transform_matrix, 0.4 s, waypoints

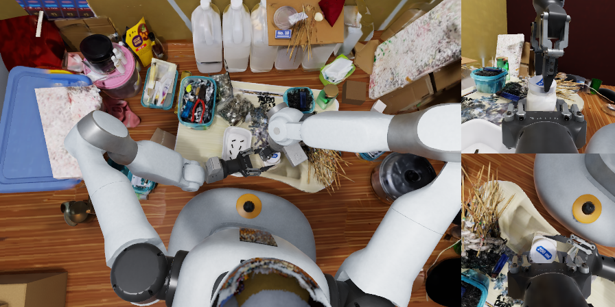R 370 -56 117, 0 0 -100, -61 79 0, 56. L 368 -55 71, 38 -89 -24, -91 -40 6, 58. Camera 112 54 1128, 23 3 -97, 13 -99 0
right matrix: -0.790 -0.613 0.000 0.370 -0.613 0.790 -0.002 -0.056 0.002 -0.002 -1.000 0.117; gripper: 0.056
left matrix: 0.148 -0.913 0.381 0.368 -0.197 -0.405 -0.893 -0.055 0.969 0.057 -0.239 0.071; gripper: 0.058

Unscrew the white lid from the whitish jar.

right matrix: -0.789 -0.614 0.000 0.370 -0.614 0.789 -0.002 -0.056 0.001 -0.001 -1.000 0.132; gripper: 0.015
left matrix: 0.148 -0.912 0.382 0.368 -0.197 -0.405 -0.893 -0.055 0.969 0.057 -0.240 0.071; gripper: 0.016
